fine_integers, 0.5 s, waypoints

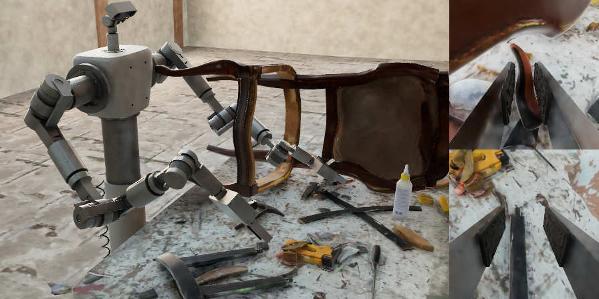R 712 -420 163, 63 23 -74, 61 -74 29, 38. L 839 353 38, 69 45 -57, 55 -83 0, 18. Camera 1027 -1615 874, -32 88 -34, 94 34 0
71151,-42007,16304,26691,11276,11187,3801,83936,35317,3758,-24575,-7422,-12974,1779

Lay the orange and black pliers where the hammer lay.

71159,-42014,16294,26688,11286,11180,3794,83470,32944,4453,-24897,-7494,-12558,0
